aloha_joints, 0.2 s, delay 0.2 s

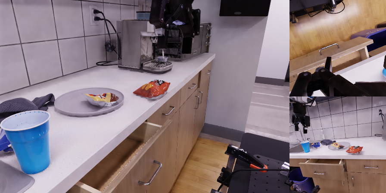R joints -1 -32 -4 -149 12 112 2, 350 22 246, -7 24 -97, 24 95 22, 86. Camera 177 443 317, 48 -80 -36, -86 -51 0
[-0.015, -0.554, -0.072, -2.601, 0.214, 1.951, 0.036, 1.00]

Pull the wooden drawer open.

[-0.010, -0.481, -0.061, -2.639, 0.190, 2.118, -0.018, 0.60]
